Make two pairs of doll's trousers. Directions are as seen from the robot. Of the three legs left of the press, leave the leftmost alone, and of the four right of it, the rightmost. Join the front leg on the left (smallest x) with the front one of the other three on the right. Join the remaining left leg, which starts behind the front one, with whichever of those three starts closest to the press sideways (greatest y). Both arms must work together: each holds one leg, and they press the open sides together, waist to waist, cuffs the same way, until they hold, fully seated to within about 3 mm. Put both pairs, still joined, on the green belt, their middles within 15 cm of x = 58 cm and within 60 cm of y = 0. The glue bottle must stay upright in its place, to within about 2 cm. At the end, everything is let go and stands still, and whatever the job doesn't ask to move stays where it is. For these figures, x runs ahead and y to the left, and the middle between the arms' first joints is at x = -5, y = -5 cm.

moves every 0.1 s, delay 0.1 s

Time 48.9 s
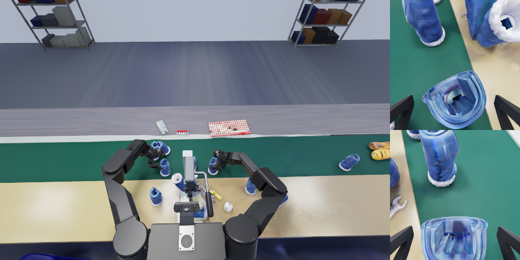C550 R530781407432569524531498595093e604726338 L445779405568571485479500402093e395705354

R500499500502501506500 L502502499498488488500
R502503498504502514500 L494512495497479482500
R504508498506504520500 L494515493496473476500
R510515497506507522500 L493518488499475477500e461537462
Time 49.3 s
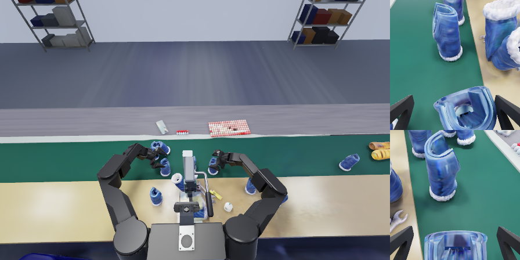C550 R526779408419551528531497595093e605730335 L447778407587549509509502400093e387714346

R512514497506507523500 L498514488501477477500
R512511498504505517500 L504507486502486484500
R510509501503505510500 L505505488501491489500
R505503502502503505500 L504500494500496494500
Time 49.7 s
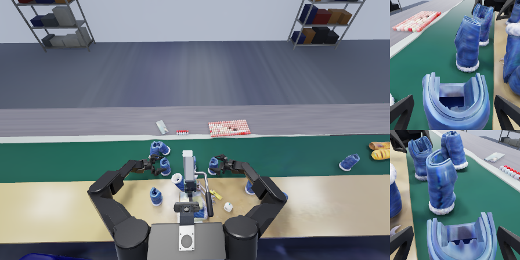C550 R529782407411527536537499593093e605737331 L447783406590528533534501406093e378724335

R500503500 L500500495
R501502501 L497500498
R502501501 L497500498
R503501500 L497500499
